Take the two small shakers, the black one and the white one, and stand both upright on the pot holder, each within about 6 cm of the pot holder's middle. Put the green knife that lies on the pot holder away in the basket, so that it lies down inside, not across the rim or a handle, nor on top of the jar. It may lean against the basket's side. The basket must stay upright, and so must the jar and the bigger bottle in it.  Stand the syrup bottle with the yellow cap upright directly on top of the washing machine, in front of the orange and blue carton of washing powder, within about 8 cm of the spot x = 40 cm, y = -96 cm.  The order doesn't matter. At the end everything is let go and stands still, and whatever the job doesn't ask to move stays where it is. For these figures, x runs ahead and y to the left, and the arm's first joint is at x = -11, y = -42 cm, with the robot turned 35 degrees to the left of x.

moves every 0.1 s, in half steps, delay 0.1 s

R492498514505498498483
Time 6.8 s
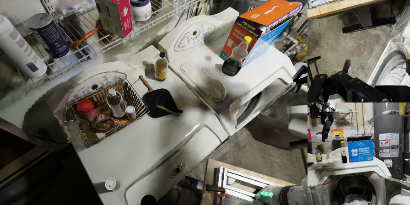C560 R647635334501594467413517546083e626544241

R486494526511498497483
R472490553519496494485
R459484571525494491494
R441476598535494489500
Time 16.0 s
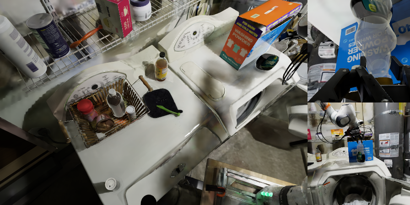C560 R665643426495580560400500491039e641552283

R494508520505494503490
R496500516506494501490
R497492514506496501490
R498492512506496501490
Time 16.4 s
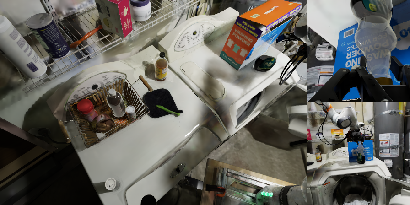C560 R664646428494580559401500490039e642554286

R498492512506496501490
R498492512506496501490
R499492511504496500490
R499492511
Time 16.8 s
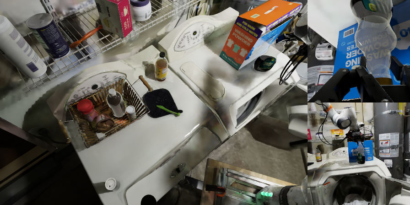C560 R664646428493580560401500489039e642554286

R499492511
R500492509
R499492506
R501492503
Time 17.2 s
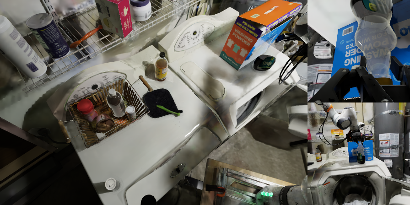C560 R664646429492579561401500488039e642554286

R502492501
R500494500
hold
hold
